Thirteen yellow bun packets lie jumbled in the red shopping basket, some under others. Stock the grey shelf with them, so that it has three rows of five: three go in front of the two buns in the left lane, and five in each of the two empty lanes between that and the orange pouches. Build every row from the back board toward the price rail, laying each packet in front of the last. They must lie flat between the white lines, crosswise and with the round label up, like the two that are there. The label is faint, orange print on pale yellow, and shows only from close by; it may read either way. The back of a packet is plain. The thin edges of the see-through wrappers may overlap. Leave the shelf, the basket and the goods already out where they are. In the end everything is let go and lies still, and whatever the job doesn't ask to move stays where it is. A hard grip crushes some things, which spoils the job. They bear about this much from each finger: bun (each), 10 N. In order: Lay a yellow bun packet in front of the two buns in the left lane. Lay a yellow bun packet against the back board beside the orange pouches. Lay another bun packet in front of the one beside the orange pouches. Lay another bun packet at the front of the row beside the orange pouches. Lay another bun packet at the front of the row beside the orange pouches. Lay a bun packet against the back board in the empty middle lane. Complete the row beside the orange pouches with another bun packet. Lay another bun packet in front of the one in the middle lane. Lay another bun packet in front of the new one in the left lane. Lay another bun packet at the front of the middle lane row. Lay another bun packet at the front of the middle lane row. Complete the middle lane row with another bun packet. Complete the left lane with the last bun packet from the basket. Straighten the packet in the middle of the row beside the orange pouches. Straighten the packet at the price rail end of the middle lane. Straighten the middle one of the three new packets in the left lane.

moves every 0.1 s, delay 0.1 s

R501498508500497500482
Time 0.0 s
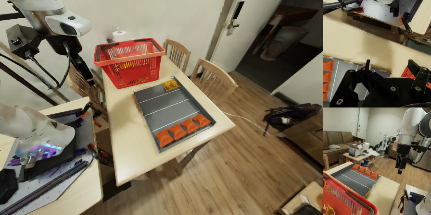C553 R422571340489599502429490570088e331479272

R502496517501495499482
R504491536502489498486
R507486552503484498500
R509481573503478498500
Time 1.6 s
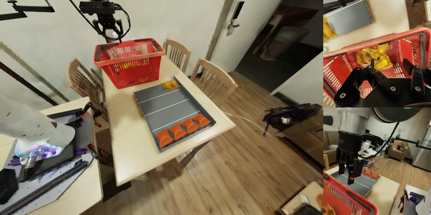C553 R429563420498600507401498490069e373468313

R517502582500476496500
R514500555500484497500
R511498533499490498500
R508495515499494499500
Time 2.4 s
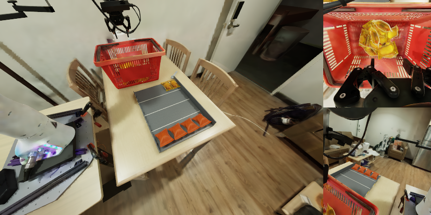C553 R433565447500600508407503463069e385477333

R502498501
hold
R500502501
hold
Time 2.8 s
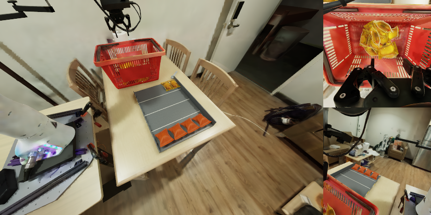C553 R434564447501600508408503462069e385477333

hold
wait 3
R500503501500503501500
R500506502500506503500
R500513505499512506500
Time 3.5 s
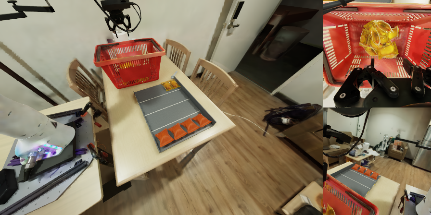C553 R434565448500600508408503462069e385477334

R500520508499518508500
R499528514498525512500
R498534518498530514500
R499538520497533516500
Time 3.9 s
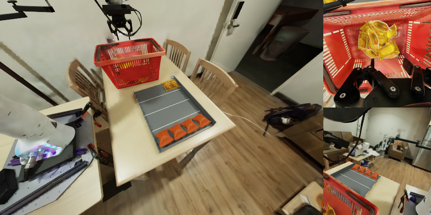C553 R434570449496600506403497477069e388480337

R500540522496535517500
R501540522494536517500
R501539523493537517500
R501539524492537516500
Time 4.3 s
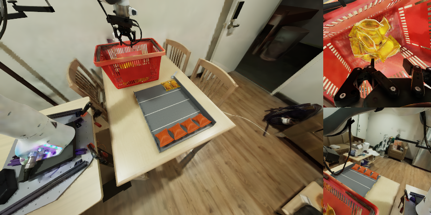C553 R434582453482598505402482509069e393487344

R500538525491536516500
R500537524490535516500
R501536524489534515500
R501532522489530514500
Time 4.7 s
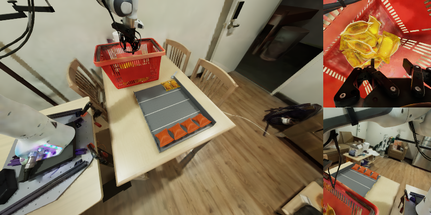C553 R434592457471596504412472539069e399496351

R501528521490527512500
R501517517493519508500
R501508513496512505500
R500500509498507503500
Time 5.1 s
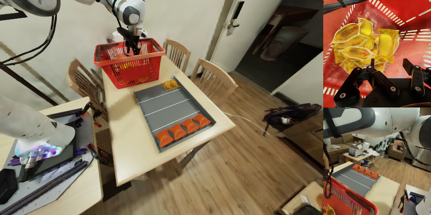C553 R435603461461592503429468563069e404507358

R499496506499505502500
R498496504499504502500
R497498503499504502500
R498500502500503501500
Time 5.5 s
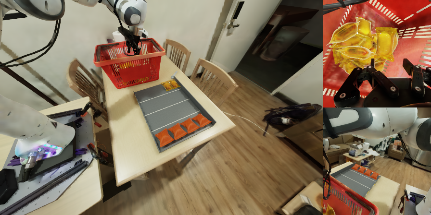C553 R435602463460591503431468565069e404509359

R498502502
R499502501
hold
hold
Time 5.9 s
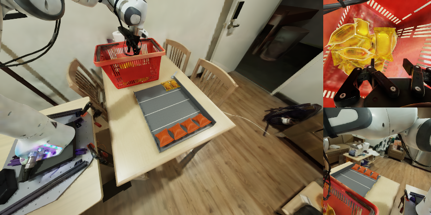C553 R434602463459591504433467567069e404509359

hold
hold
hold
hold
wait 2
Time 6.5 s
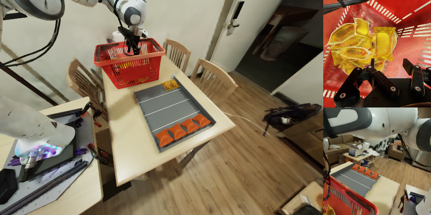C553 R435602463459591504433467567069e404509359

hold
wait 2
R499501498500497499507
R500502497501494497507
R501503495503488494495
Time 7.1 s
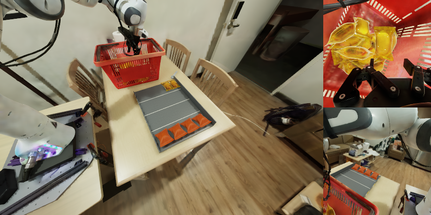C553 R435602464460591504433467567074e404509359

R503505492504482491490
R505507487504474487494
R506506484504469484500
R506505482503465483500
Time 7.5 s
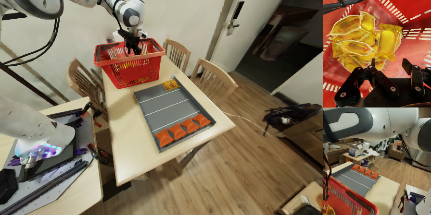C553 R435605463466594503421470553067e402508359

R506504480502463482500
R506504479501461483500
R507504479499460483500
R507504478498460484500
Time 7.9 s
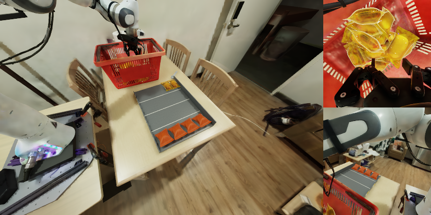C553 R437608461481598497404483522067e399505359

R508504479497460484500
R508504479495460485500
R509503479494460485500
R509503480492461486500
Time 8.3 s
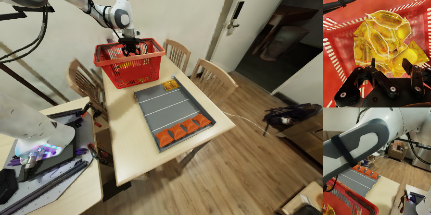C553 R438612457498600490401497485067e396502359

R509502481491461487500
R510506482490465488500
R511510483491468490500
R511515486493477492500
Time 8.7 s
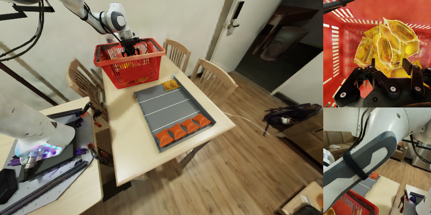C553 R440614453512598485411504455067e393501359

R511518488495484495500
R511518491497490496500
R511517494498493497500
R511517497499494497500
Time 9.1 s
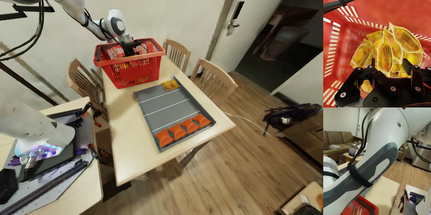C553 R442621449520596482420505440067e393501360

R510517498499495498500
R509512500499496498500
R507506501499496498500
R507502502500496498500
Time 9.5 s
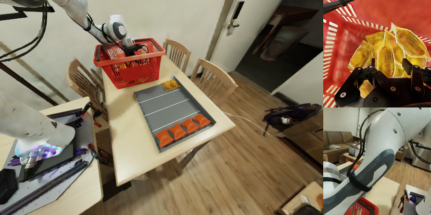C553 R443625447520596482421505440067e393503360

R506499503500496498500
R506499503500496498500
R506499502500496498500
R505499502500497498500
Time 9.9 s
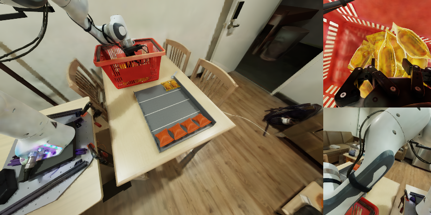C553 R443626447521596482421506439067e394503361

R503499501
hold
hold
hold
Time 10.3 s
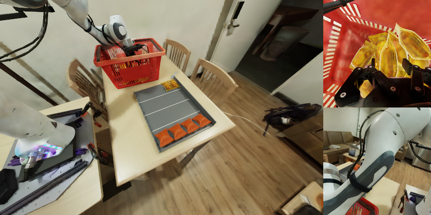C553 R444626448523596483423507437067e394503361

hold
R500500500500500500472
R500499500500500500472
R500498500500500500476
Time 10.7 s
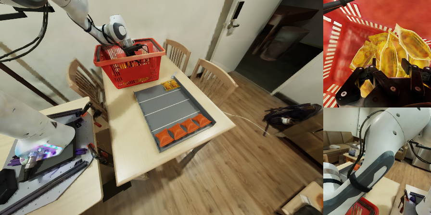C553 R444626448523596483423507437058e394503361

R499498500500500500486
R498491502
R496483503
R493464505
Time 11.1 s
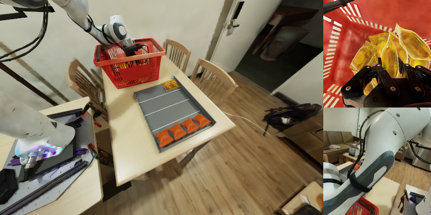C553 R444625448523596483423507437039e393503360

R490446506
R490423503498502499500
R490408499497503499500
R492399496497504498500
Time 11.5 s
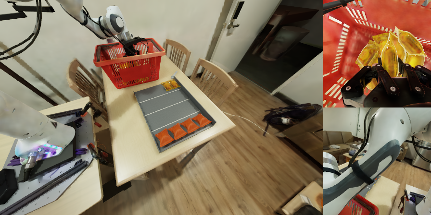C553 R444616450524596484423509437039e392500359

R492396494497504499500
R492426494497504500500
R491458495498503501500
R491486496498502503500
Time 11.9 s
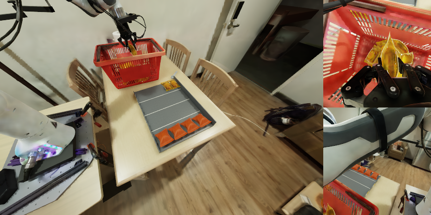C553 R445585450528594481422511439039e388491352

R491500497498501503500
R491503498498501503500
R491501498498501503500
R492500500499501503500
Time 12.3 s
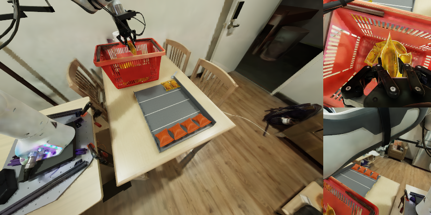C553 R445583449528594481421511439039e388490351

R494498501
R497498502
R500498502
R501499502
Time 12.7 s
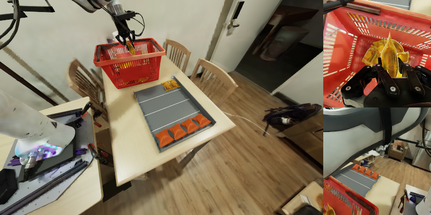C553 R442584448525595479421508440039e387490352

hold
hold
hold
hold
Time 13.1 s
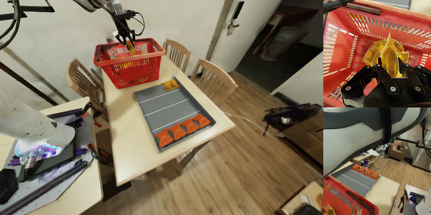C553 R442583449525595480421508440039e387490352

hold
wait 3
R502492495501500500500
R504486490503500501500
R508471480506501502500
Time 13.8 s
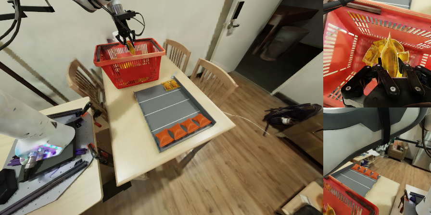C553 R443583449525595480421508440039e387490351

R511458470509501503500
R517446453513501504500
R521439440516501505500
R528447426518501506500
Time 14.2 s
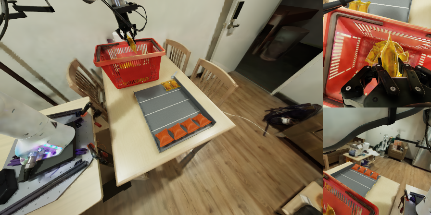C553 R448572444521597487419510442039e387484344

R534457417519501506500
R540476412519501505500
R543491411519502505500
R545513418520502506500
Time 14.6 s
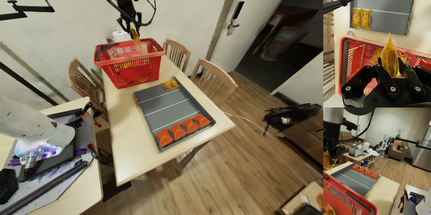C553 R462558425514599504417514445039e385474325

R545528425521502506500
R541552445521502506500
R536569462520502506500
R528583483519502506500
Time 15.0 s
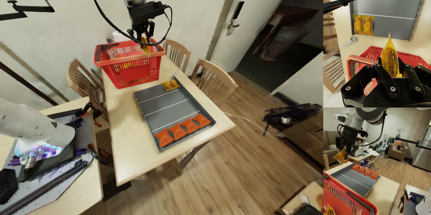C553 R477565405505597525415517450039e385471316

R524591497517502505500
R524594505515502504500
R524593507513502504500
R523581507512502504500
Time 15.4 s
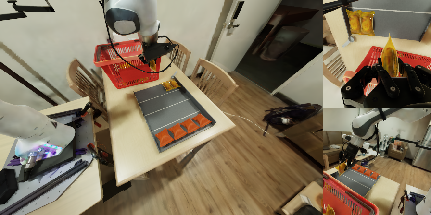C553 R484586403499591541413519455039e394475321

R523569507510502503500
R519543506507502501500
R514522504504502499500
R509506503
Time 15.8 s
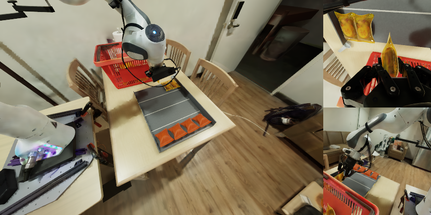C553 R488610405494586551411519458039e408485328

R505498501
R503497499
R502499496
R500500495
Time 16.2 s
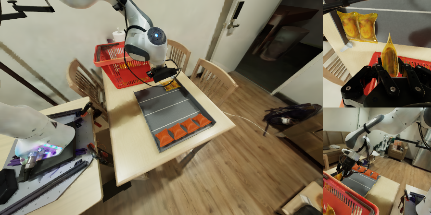C553 R490610407495585553411520459039e410486329

R499501495
R497501495
R496501496
R496500498
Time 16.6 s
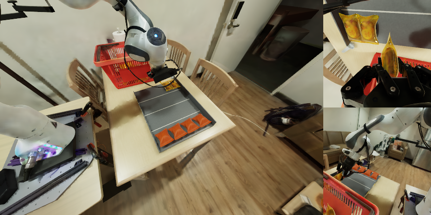C553 R491611406496585553411521459039e410486329

R497498499
R498497499
R499497499
R499497499
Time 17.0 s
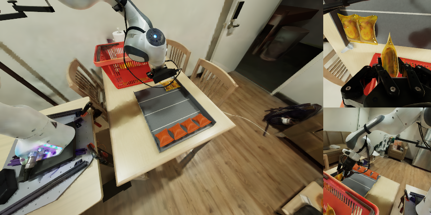C553 R491611406496585552411521459039e410486328

hold
hold
hold
hold
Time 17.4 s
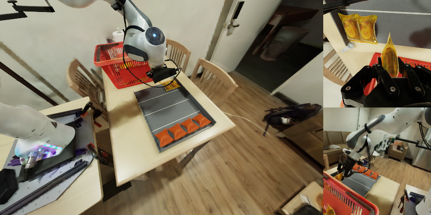C553 R490610406496585552411521459039e409486328

hold
R500501500499503502500
R500502500499506504500
R500503500498512508500
R499504501496518512500
R499505501495525516500
R498507501493529519500
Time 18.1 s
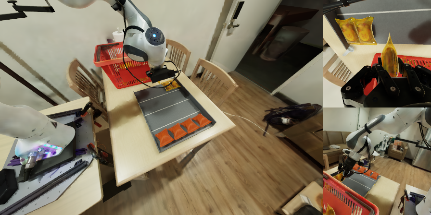C553 R490610405496585552407516467039e409486328

R498508500492532520500
R498509500491534521500
R498510499491535521500
R498511499491535521500
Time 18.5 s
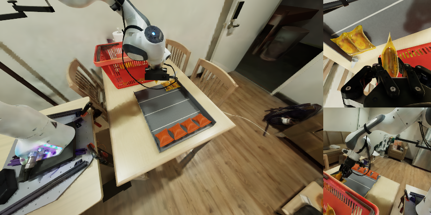C553 R490611406496587549400495501039e408486330

R499513499491535521500
R499513499490536521500
R500513499490536521500
R500513499490536520500
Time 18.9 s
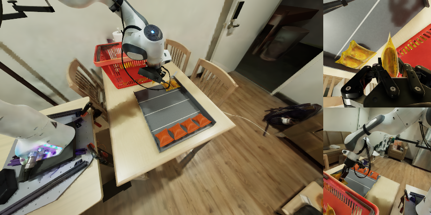C553 R489612406496589546408479533039e407486332

R501513500490536519500
R502513501490536519500
R502512501490537518500
R503512502490537518500
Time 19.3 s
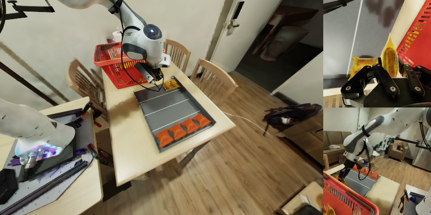C553 R487614405495591542436465568039e405486334

R504512502489537517500
R504512502489537517500
R505512502489537517500
R505512502489537516500
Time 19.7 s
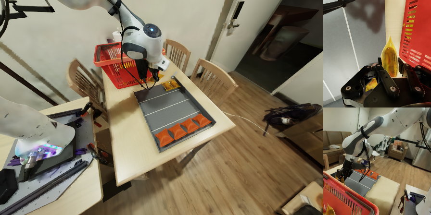C553 R486616404494592538472462588039e404487337

R505513502489538515500
R505513502489538515500
R504513502488538515500
R504512501488538514500
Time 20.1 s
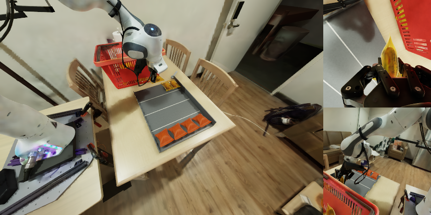C553 R486618404493594534513467593039e403488340

R505512501488538514500
R504512501488538513500
R504512501488539513500
R504511501487539512500
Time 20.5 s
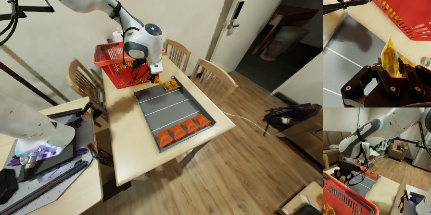C553 R485620404492595530552478583039e401490343

R504513501487538511500
R504514501487538511500
R505527501489532509500
R505540501490526507500
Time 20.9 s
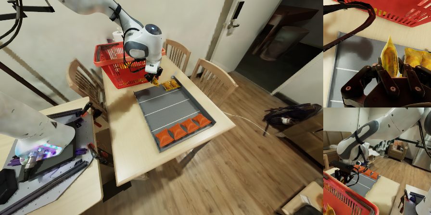C553 R484622404491596526581492558039e400492347

R506544501492516504500
R507543503494509502500
R509537506496505501500
R509531508497503500500
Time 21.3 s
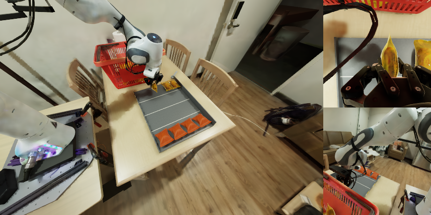C553 R483631402490597522589500545039e402497351

R509521509498503500500
R508515510
R506512510
R505512510
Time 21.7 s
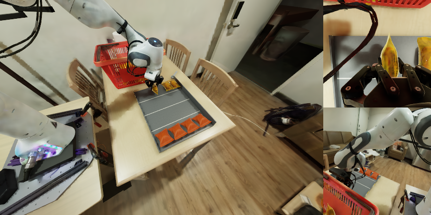C553 R484636401490597520590500544039e403500353

R505511510
R505511510
R504511508
R503509505
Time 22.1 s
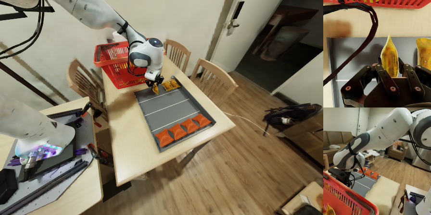C553 R484636403490597520590500543039e403501353

R502505502
R502500500
R502496499
R501496498
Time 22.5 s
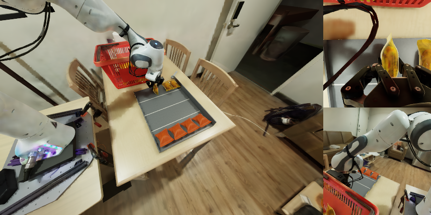C553 R485640404490598519591501542039e404504355

R500496498
R499496498
R499496499
R498496499
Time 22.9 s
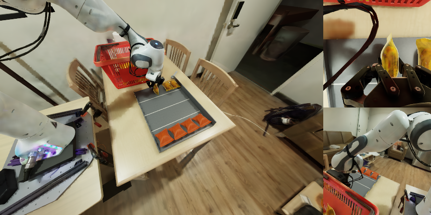C553 R485639404490598519591501542039e404504355

R498496499
R498497499
R498497499
R498497499500499500535
R498497498500499500535
R498494497500499500532
R498491495500499500522
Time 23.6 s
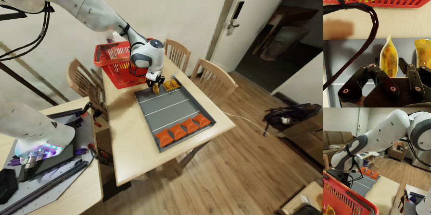C553 R486638405490598520591500542057e404503355

R497479496502498496513
R497468496503498492500
R503473497504497491500
R507482498503497491500
